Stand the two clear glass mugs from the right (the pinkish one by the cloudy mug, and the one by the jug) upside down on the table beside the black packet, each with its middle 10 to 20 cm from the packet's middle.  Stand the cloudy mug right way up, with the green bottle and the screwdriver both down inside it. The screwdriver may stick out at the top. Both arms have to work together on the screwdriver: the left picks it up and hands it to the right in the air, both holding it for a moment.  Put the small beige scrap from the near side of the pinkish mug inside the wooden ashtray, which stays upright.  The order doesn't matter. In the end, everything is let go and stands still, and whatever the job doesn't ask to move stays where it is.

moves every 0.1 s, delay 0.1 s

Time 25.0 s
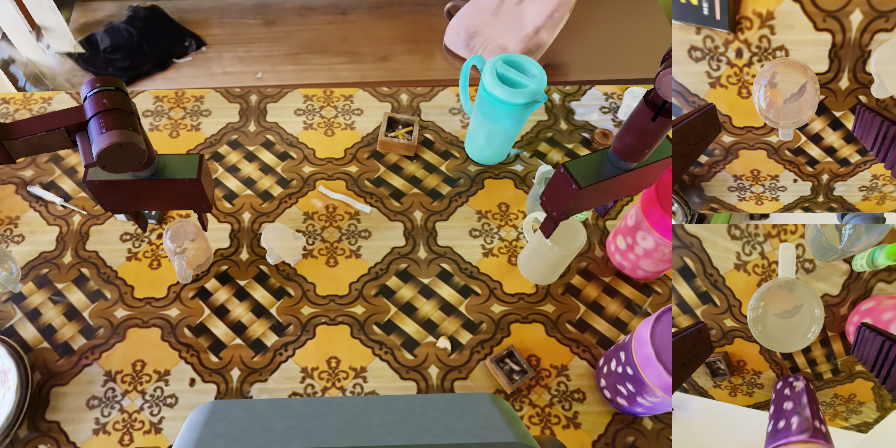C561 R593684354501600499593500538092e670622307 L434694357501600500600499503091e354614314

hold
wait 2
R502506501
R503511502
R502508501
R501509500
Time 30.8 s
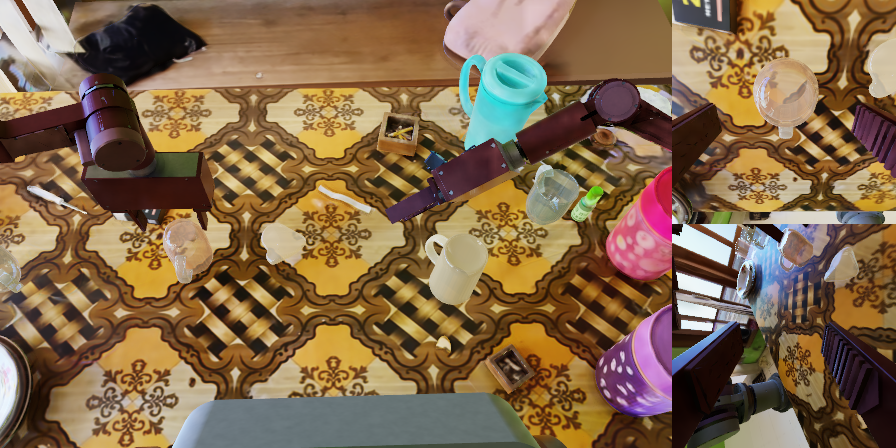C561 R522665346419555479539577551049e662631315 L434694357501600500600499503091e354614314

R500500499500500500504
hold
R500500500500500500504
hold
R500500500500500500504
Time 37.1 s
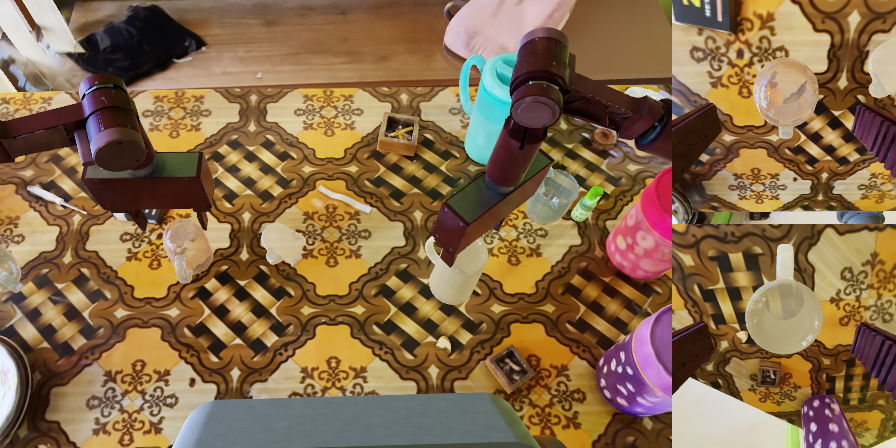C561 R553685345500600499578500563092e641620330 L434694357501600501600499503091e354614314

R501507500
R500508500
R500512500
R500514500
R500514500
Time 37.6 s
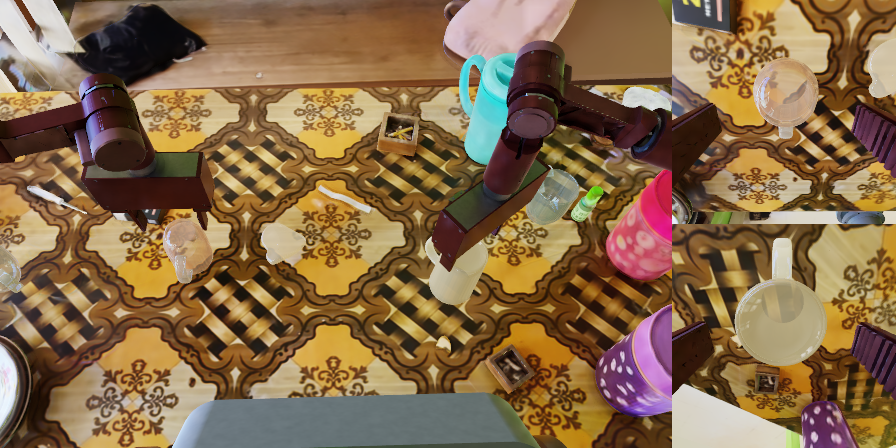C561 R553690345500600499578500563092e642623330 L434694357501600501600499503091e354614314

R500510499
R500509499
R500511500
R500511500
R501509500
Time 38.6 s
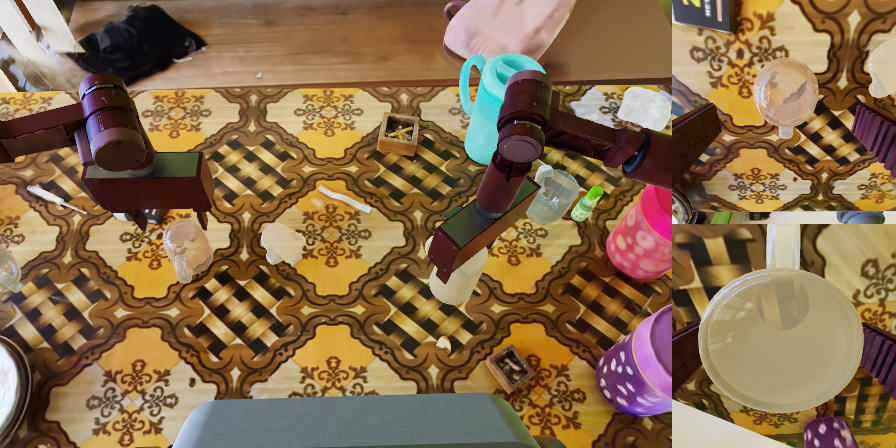C561 R553700345500600499577500563092e643626330 L434694357501600501600499503091e354614314

R500504500
R500501500500500499492
R500500500500500499492
R500500500500500500484
R500500500500500500484
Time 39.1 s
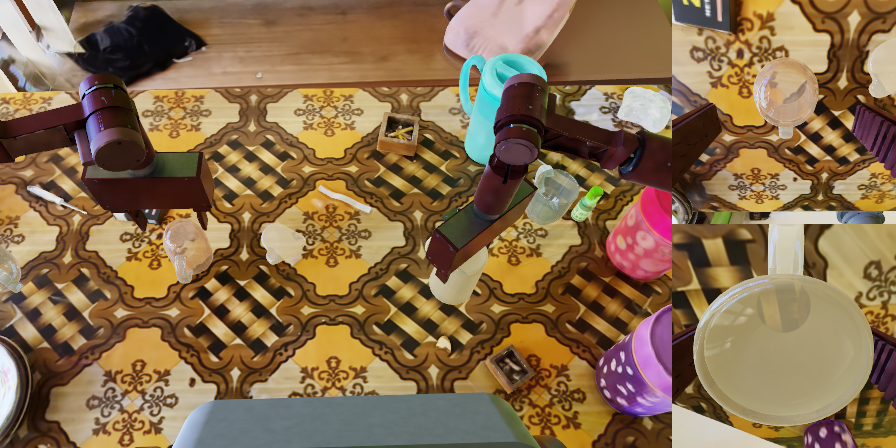C561 R553701345501600499577500564081e642626330 L434694357501600501600499503091e354614314

R500500500500500500484
R500500500500500500484
R500500500500500500492
R500500500500500500492
R500494500500500500492
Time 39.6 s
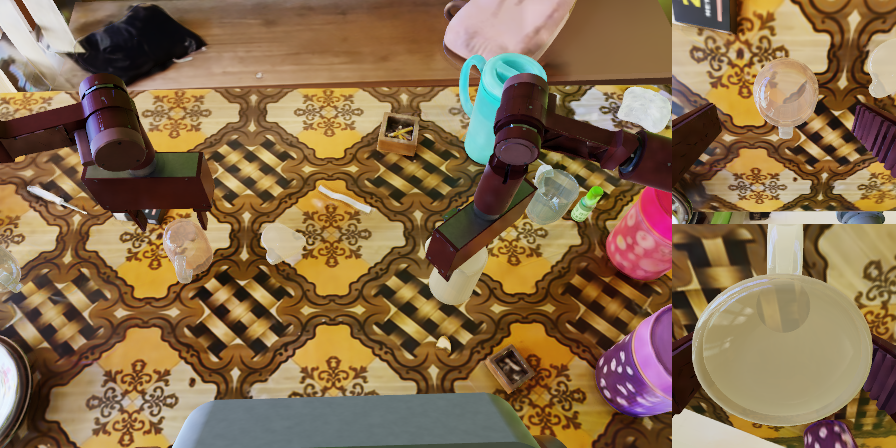C561 R553701345501600499577500564073e642626330 L434694357501600501600499503091e354614314

R500488500
R500486500
R500488500
R500494501
hold
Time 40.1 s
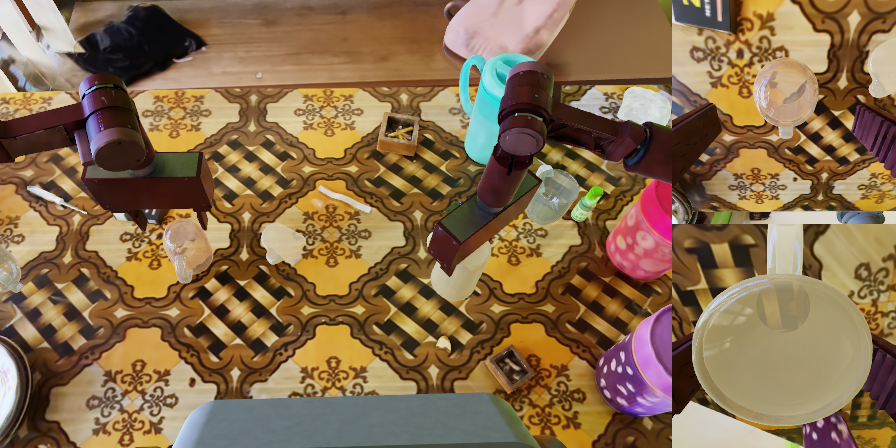C561 R553696345501600499577500564073e642624330 L434694357501600501600499503091e354614314

hold
hold
R497500498499499502490e501500499
R489500493497496505490e502502499
R478499486494493510490e503504498
R467495481491492516490e505506497
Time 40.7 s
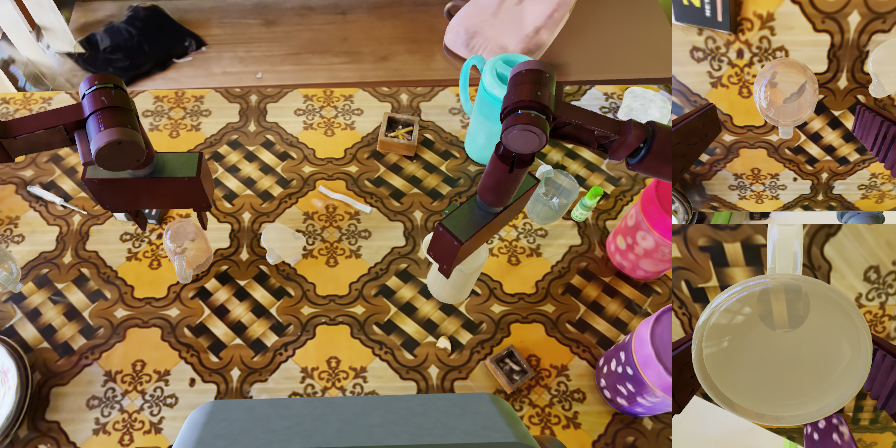C561 R548696342494600494573509568073e643625329 L434694357501600501600499503091e354614314

R459490478490490520490e506508496
R453483477489490525490e507509496
R449473479489491529490e508509494
R448463485491493531490e508510494
R449454495493496533490e508511494
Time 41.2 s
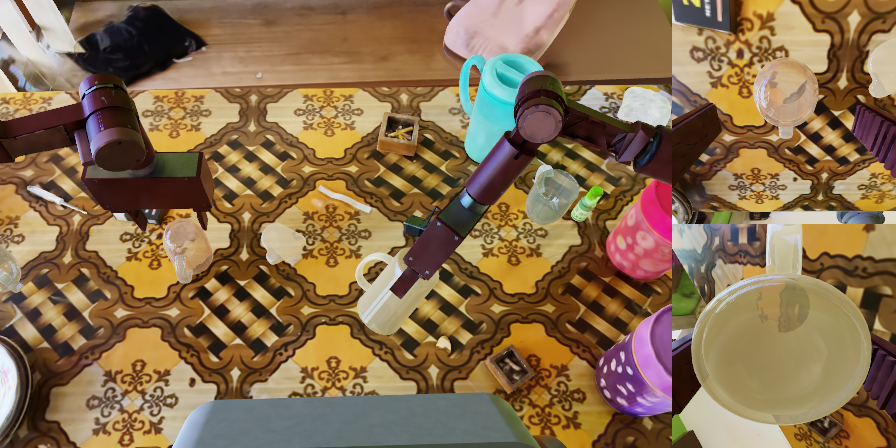C561 R522683329451582469543553573073e647629327 L434694357501600501600499503091e354614314

R453446506495500534490e509511493
R460441517496504533490e509510493
R469440528498508531490e509510493
R479443538499511528490e509510492
R489449545500513525490e508509493
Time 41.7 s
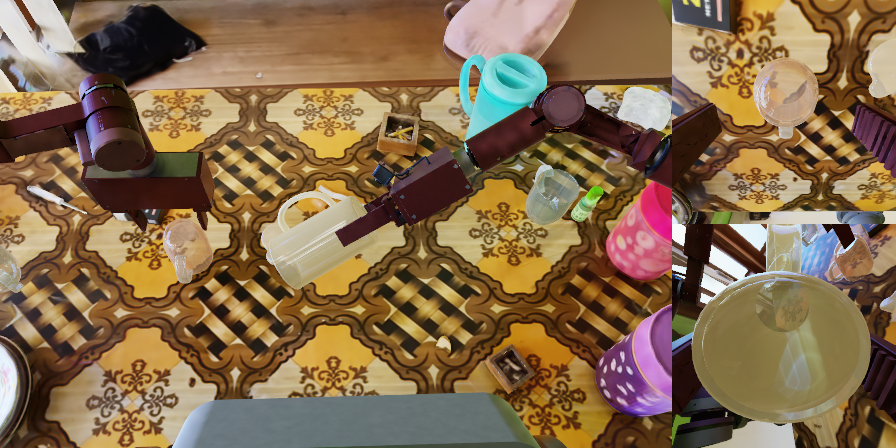C561 R503655337414541470511573567073e651634324 L434694357501600501600499503091e354614314

R496457547500514521490e507508494
R502467545500513516490e505506495
R506476540500512512490e504505496
R506484531500509508490e503504497
R504492518500505504490e501502499
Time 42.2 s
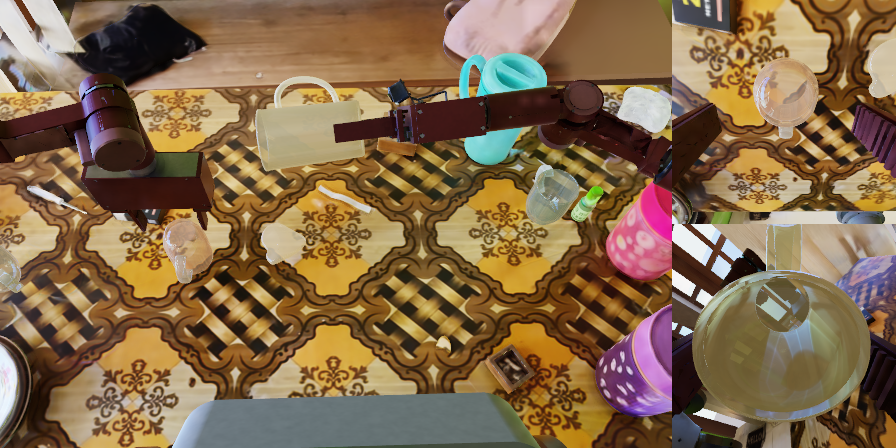C561 R501635361401510492502576565073e655638321 L434694357501600501600499503091e354614314

R501497506e501501499
hold
hold
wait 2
L503500498499499499500e500502500
L512502492496494494500e498507499
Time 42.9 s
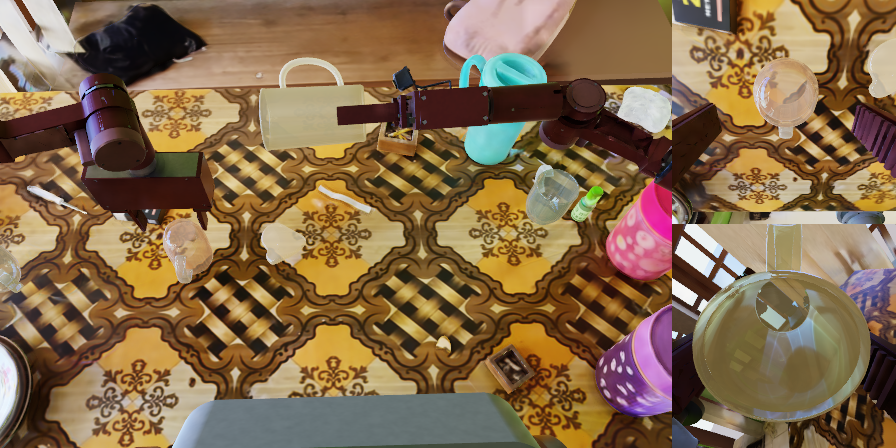C561 R502634364400507495502576565073e655638321 L435694357501600500600499503091e354615314

L525502485492488488500e494514498
L535500479488483483500e492521496
L542495475484478479500e489526494
L547487475479474477500e488530492
L549477478474471475500e487534490
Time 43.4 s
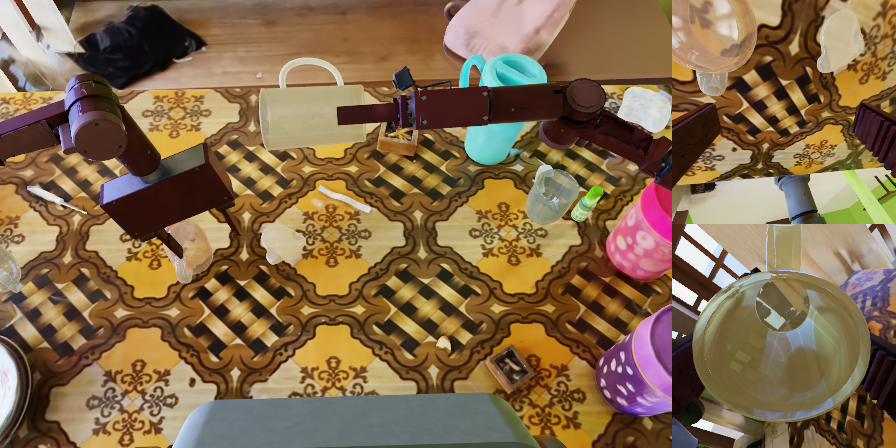C561 R502634364400507495502576565073e655638321 L453692347533593485590474536091e350624312

L547466483470469474500e486536486
L540455491467468475500e485536483
L531447501464469475500e485535481
L520442511462471476500e486533479
L508442520462474477500e487530478
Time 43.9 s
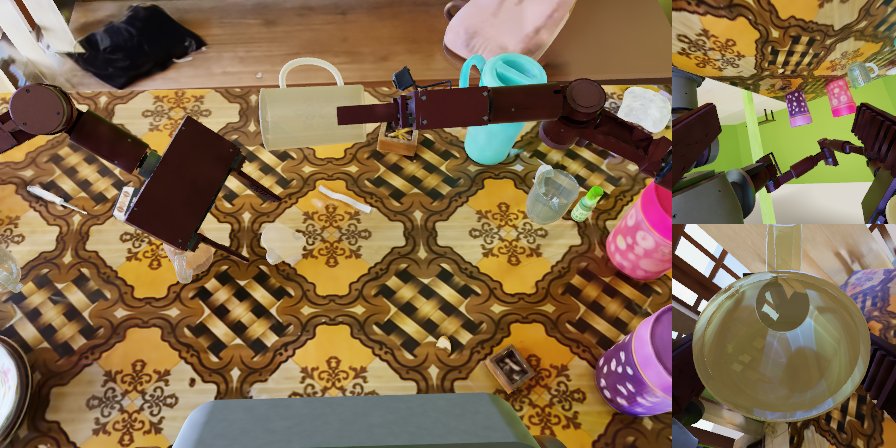C561 R502634364400507495502576565073e655638321 L475668343584550477535483592091e343642303

L497445526463477478500e487527477
L488450529465480480500e489524478
L483458529470484482500e490520480
L481468526476488485500e492515483
L483478521482491489500e494510487
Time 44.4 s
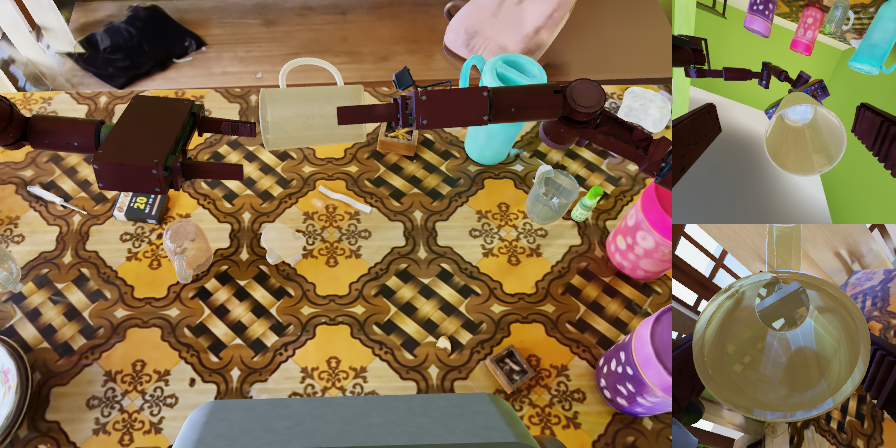C561 R502634364400507495502576565073e655638321 L471640357600503497502538593091e338654292

L490489512489495494500e497506492
L496497504496499498500e499502498
hold
hold
hold
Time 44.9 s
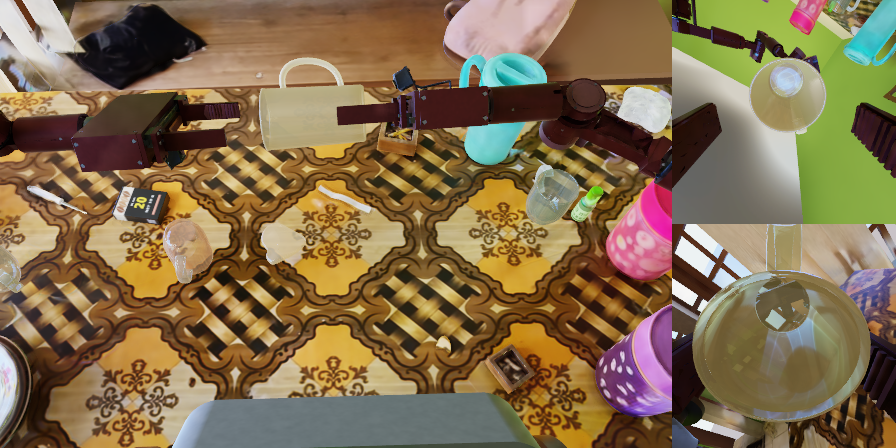C561 R502634364400507495502576565073e655638321 L467636362600494504499550586091e337657289

hold
R501500500500500500504 L506499501
L512499502501500501500
Re498513499 L508499501
Re497518499 L508499500e510517503
L512499500e514521505
L515501500
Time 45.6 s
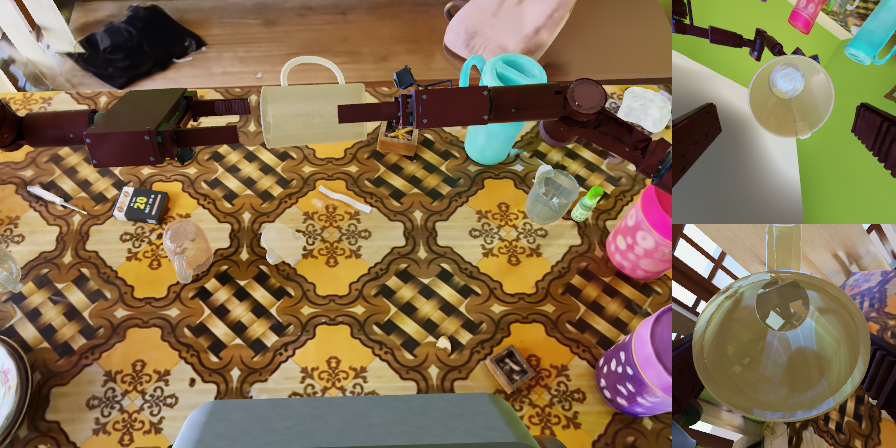C561 R502634365400507495502576565073e654642320 L473635363600495504499549587091e340660292

L514500500
Re496518499 L514499500
Re496519499 L512499500e509509505
L512499499e510510505
L513500499
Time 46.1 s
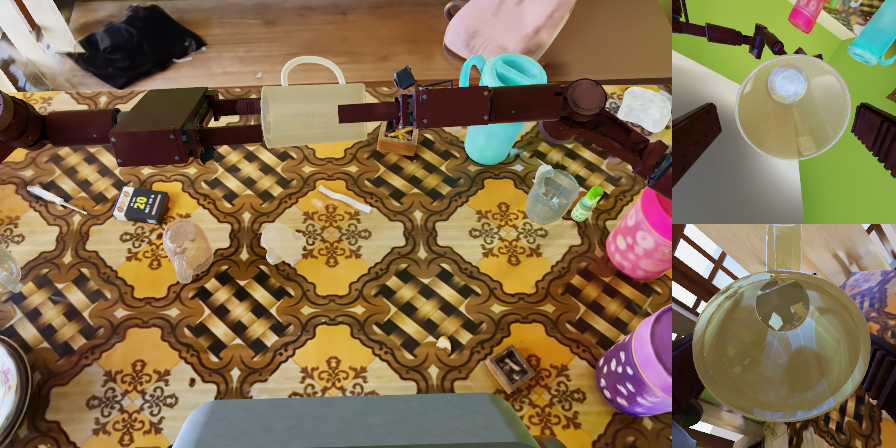C561 R502634365400507496503576565073e653646320 L480635363600495504499549587091e345663296

L514500500
L514499500
Re497511500 L513499500
Re497510500 L512499500
L509499499
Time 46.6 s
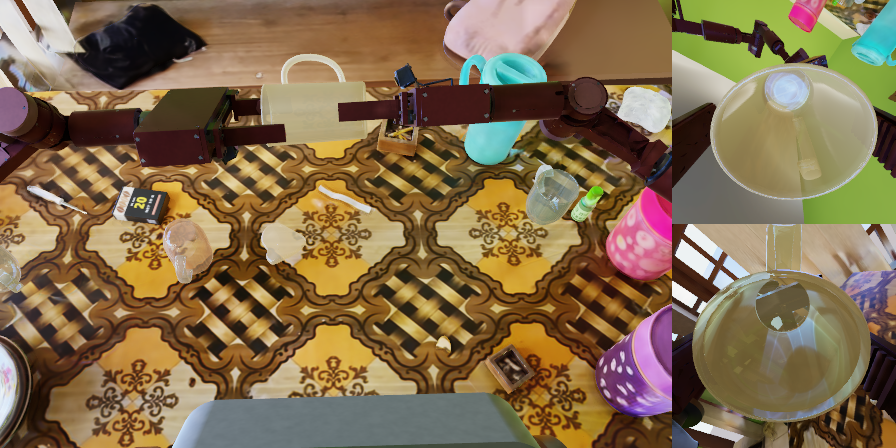C561 R502634365400507496503576565073e653647320 L486635363600495504499549587091e348664299

L506499500
L503500500500500500494
L501500500500500500494
L500500500500500500489
L500500500500500500489
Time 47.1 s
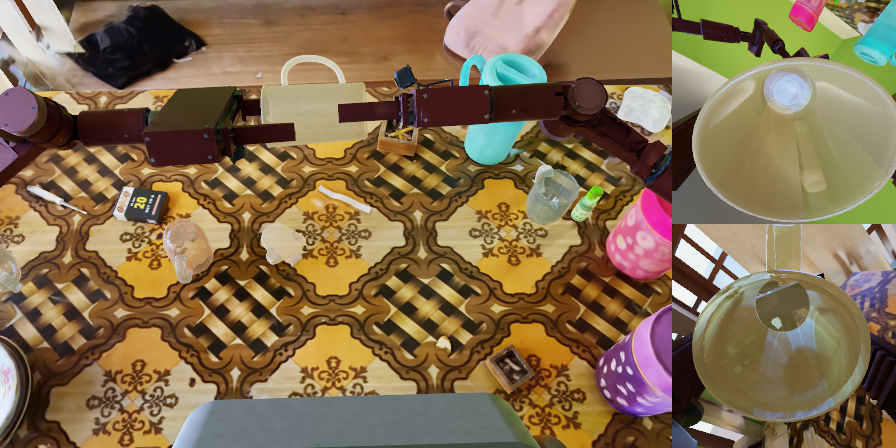C561 R502634365400507496502576565073e653648320 L488634363600495504499549587083e349664300

L500500500500500500489
L500500500500500500489
L500500500500500500494
L500500500500500500494
R500500500500500500520 L500500500500500500494
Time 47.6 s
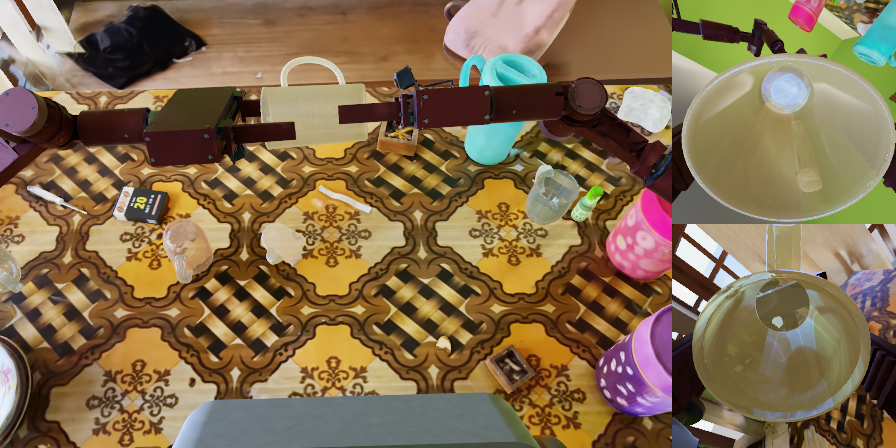C561 R502634364400507495502576565073e653648320 L488635363600495504499549587078e349664300

R499500500500500500520 L500500500500500500504
R500500500500500500506
hold
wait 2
R504496500 L496496500
R507491500 L492492500
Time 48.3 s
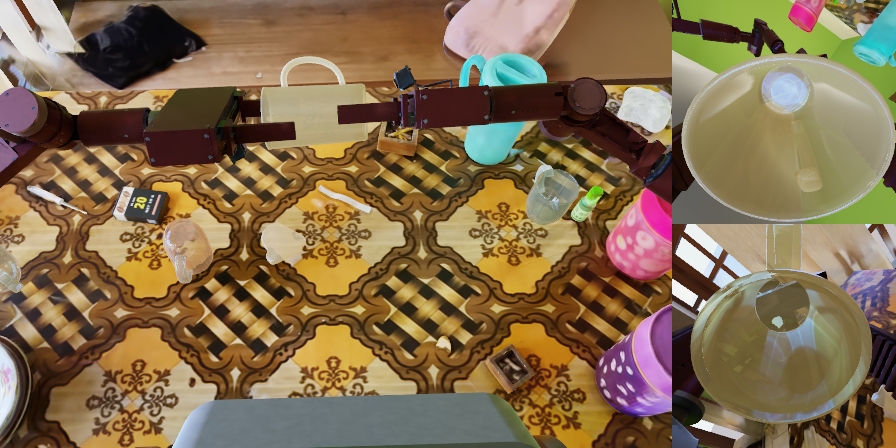C561 R503633365400507496503576565092e653648320 L488634363600495504499549587078e349663300

R509489500 L491491500
R507492500 L494493500
R506493500 L494493500
R508491500e503501497 L492491500
R509489500e503501497 L491490500
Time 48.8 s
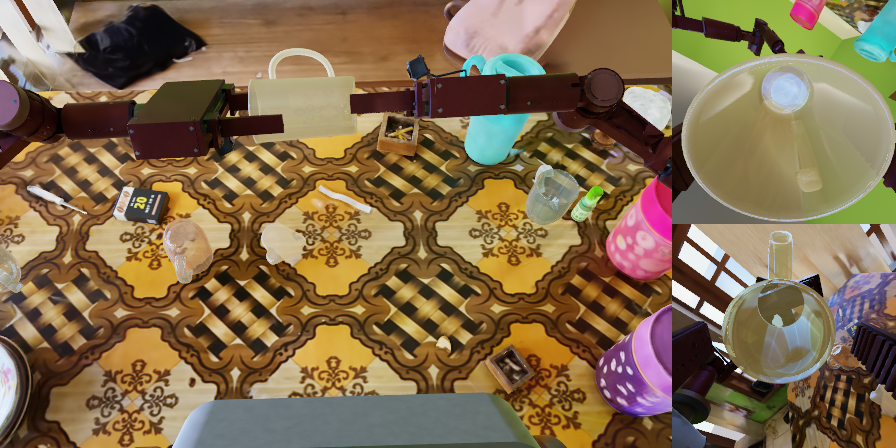C561 R506629365400507496502576565092e655646319 L484631363600495504499549587078e347662299

R507493500 L493493501
R503497500 L497497500
hold
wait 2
R500504500500499499500e500500500
R502517499502498494500e500497501
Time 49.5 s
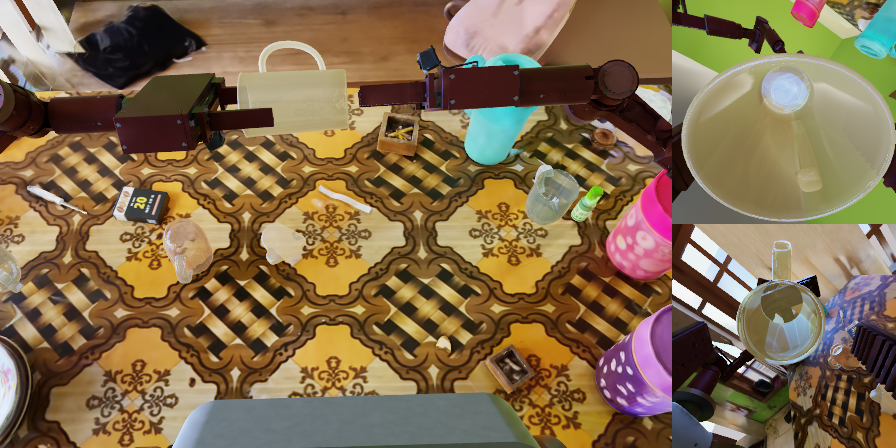C561 R508626365400507495502576565092e656646318 L482628363600495504499549587078e346660299

R506533498505497487500e502492500
R513548498506496481500e503488500
R523561502506496476500e504485500
R535571507506497471500e504483500
R550575511506498467500e504481499
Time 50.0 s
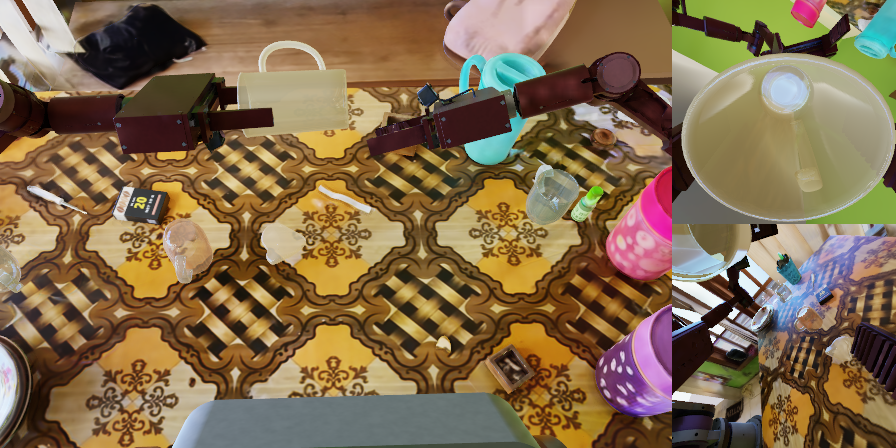C561 R516651365409540491521565573092e657640318 L482628363600495504499549587078e346660299

R566574516504499465500e504479499
R580569520502501463500e504479499
R591558521501504463500e504480498
R598544519501506464500e505481497
R598531516500507467500e504482496
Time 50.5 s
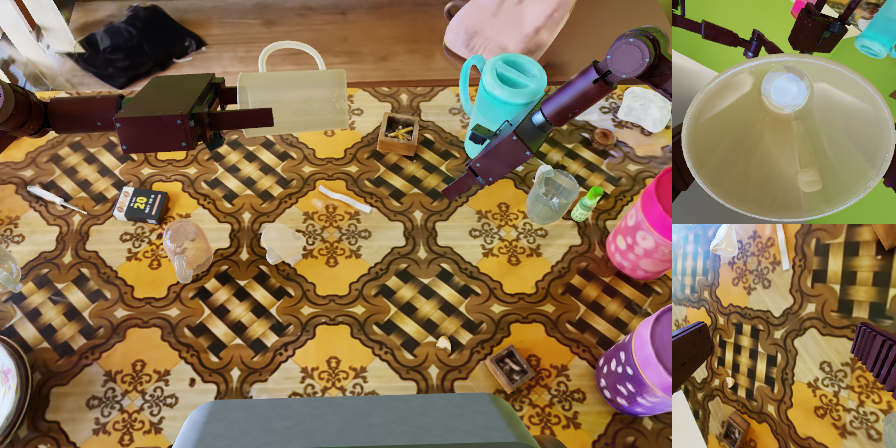C561 R557688375455589497557531576092e659630318 L482628363600495504499549587078e346660299

R590518513499508471500e503484497
R576508509499508476500e502487498
R556502505499506482500e501490498
R533499502499504490500e501494499
R512499501500501497500e501498499
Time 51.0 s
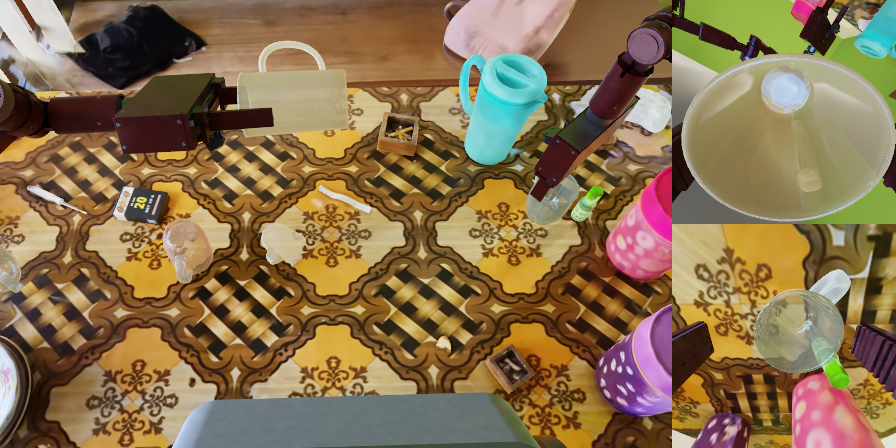C561 R598696382500600500574500567092e661623316 L482628363600495504499549587078e346660299

R502500501
hold
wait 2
L509505494502502502500e504499505
L531519476510510509500e516493519
L554538453520520517500e533484535
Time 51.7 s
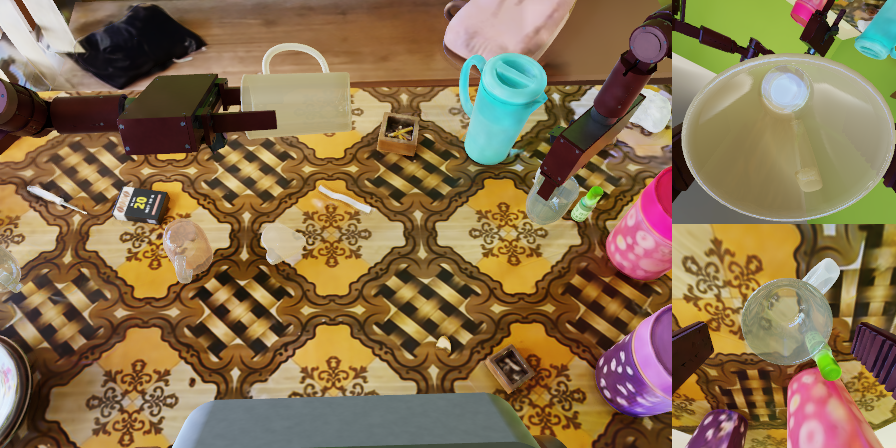C561 R598696382500600500574500568092e661623316 L485630361600499501500546589078e349659302

L564558436528528524500e548474546
L558576429535534530500e560463550
L540587435540538535500e570452548
L517591454543539537500e577444540
L495583480543538538500e577441528
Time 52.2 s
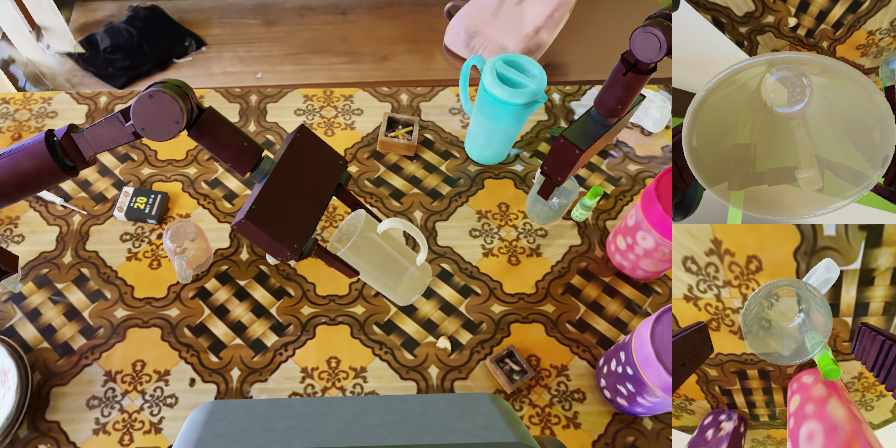C561 R598696382500600500574500568092e661623316 L512670329569563465544502590078e376642325

L479564505541535537500e574443516
L474541521535529533500e564451506
L478521525527520526500e550463500
L487508518517512515500e529478498
L496501507506504505500e511491499
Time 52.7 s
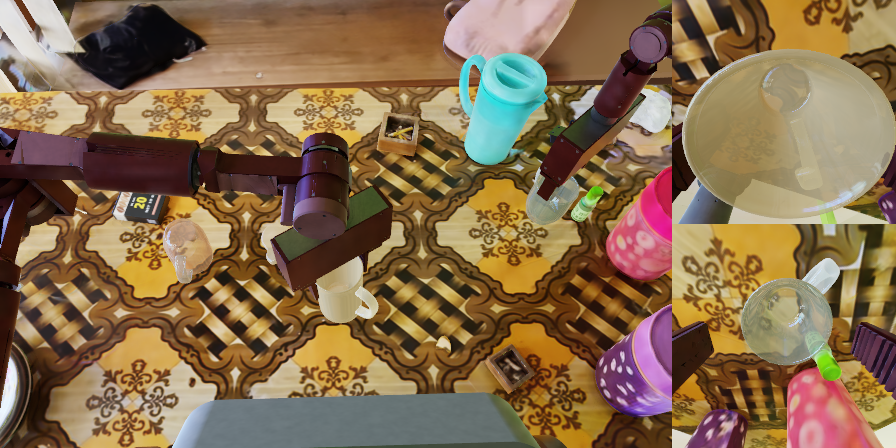C561 R598696382500600500574500568092e661623316 L500696335501600499586499550078e408617333

hold
hold
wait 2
L500506500
L500512500
L500508500
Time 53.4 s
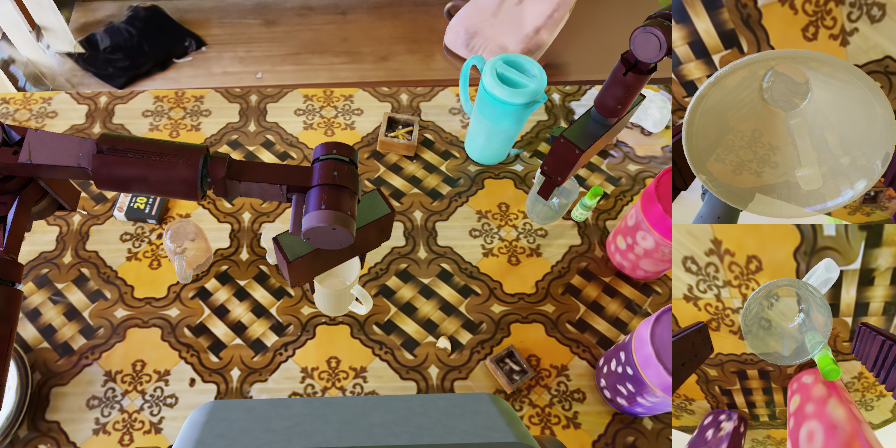C561 R598696382500600500574500568092e661623316 L500698336500600501587500550078e410616333

L500507500
L500510500
L500509500
L500506499
L500504499
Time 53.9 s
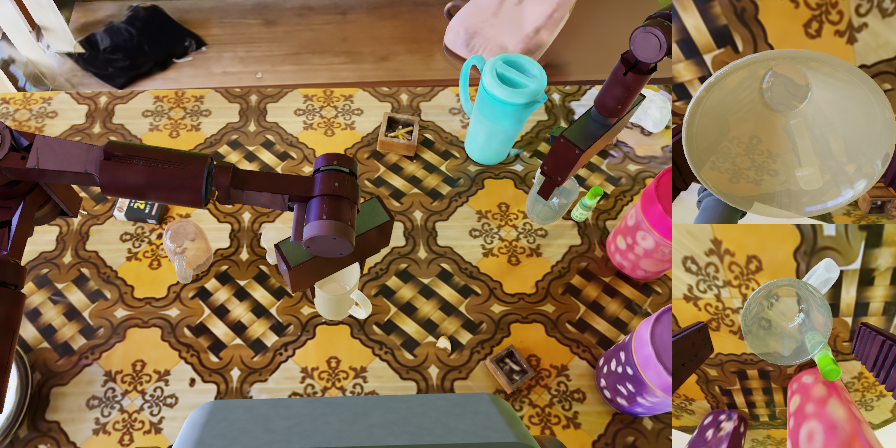C561 R598696382500600500574500568092e661623316 L500702336500600501587500550078e410618333

L500503500
L500502500500500501514
L500501500500500501514
L500500500500500500505
hold
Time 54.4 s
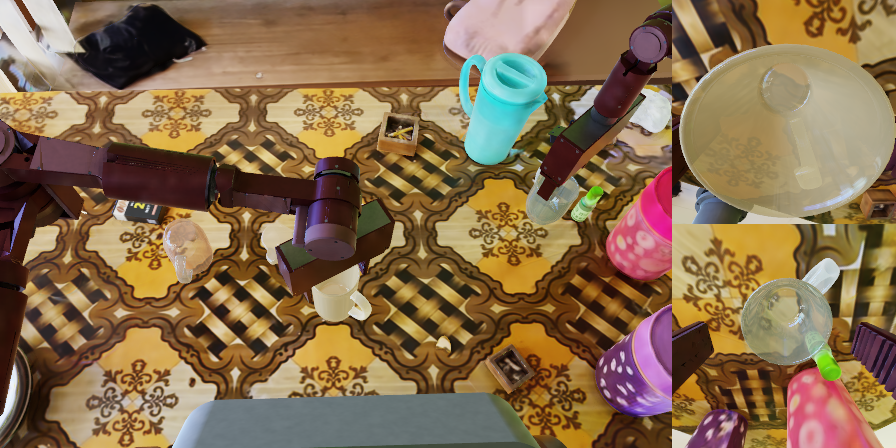C561 R598696382500600500574500568092e661623316 L500702335500600501587500550091e411618333

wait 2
L500494500
L500488500
L500486500
L500486500
L500486500
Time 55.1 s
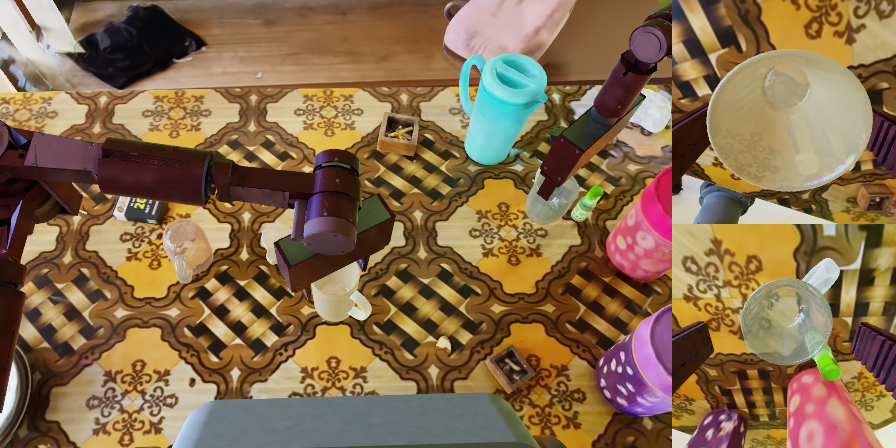C561 R598696382500600500574500568092e661623316 L500698335499600500587500550091e411616333

L500486501
L501492500
L501492500
L500488500
L500486500
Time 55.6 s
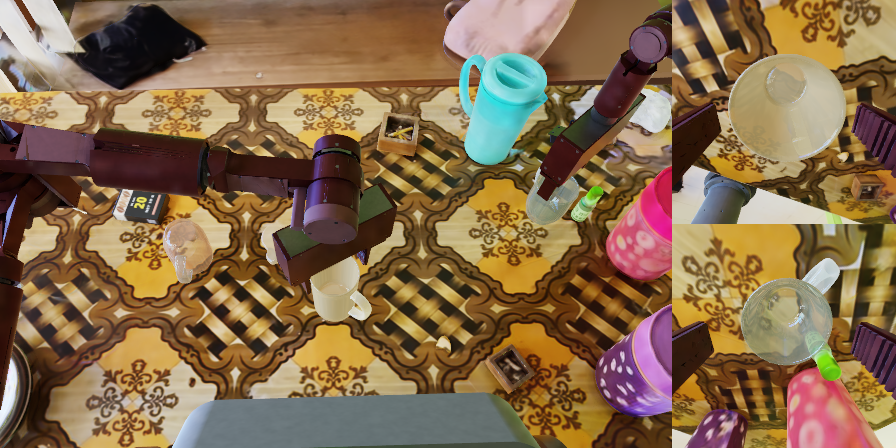C561 R598696382500600500574500568092e661623316 L500692335499600500586500550091e411613333

L500486500
L500486500
L500486500
L500492500
L500498500
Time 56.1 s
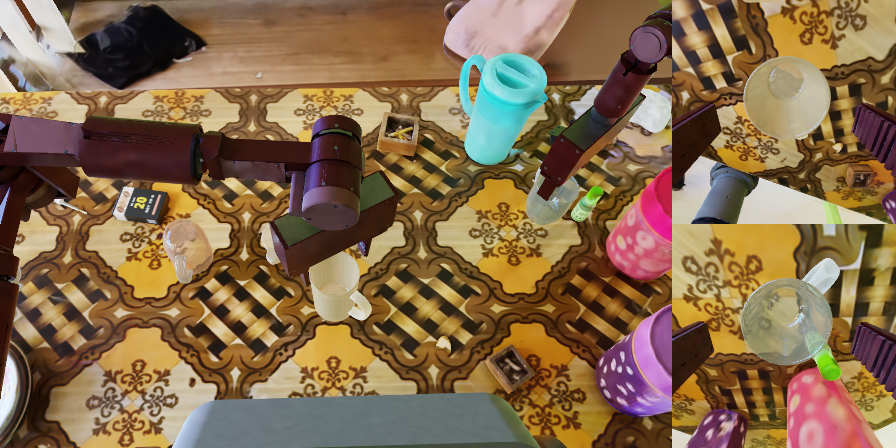C561 R598696382500600500574500568092e661623316 L500685335499600501586500550091e410610332

hold
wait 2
R502505500
R504511501
R502508501
R500509499
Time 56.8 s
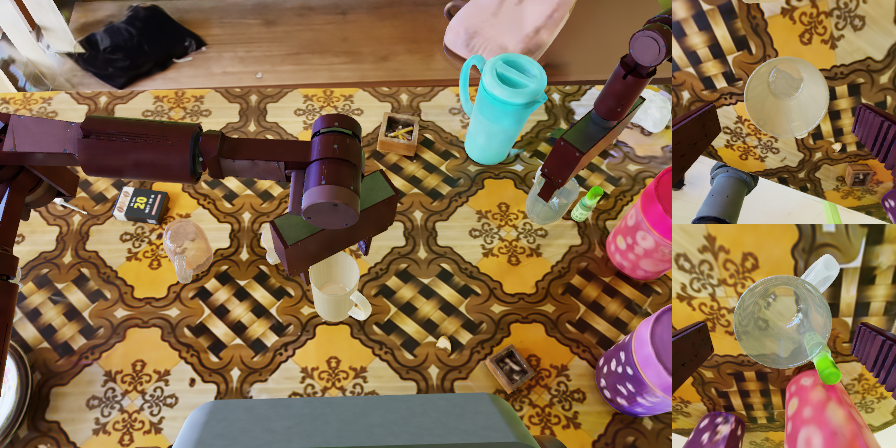C561 R599698382501600500574500568092e662623316 L500685335499600501586500550091e410610332

R500512500
R500513500
R500512499
R500510500
R500509500
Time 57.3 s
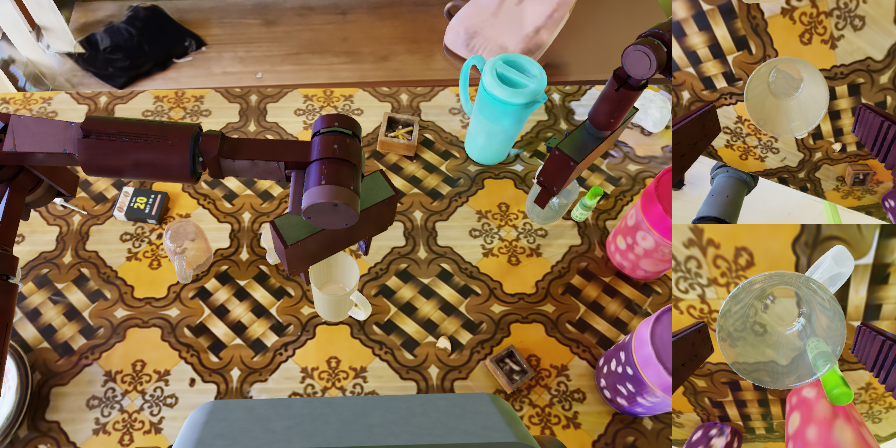C561 R600704383500600500574500567092e662626316 L500685335499600501586500550091e410610332

R500508500
R500507500
R500504500
R500504500
R500505500
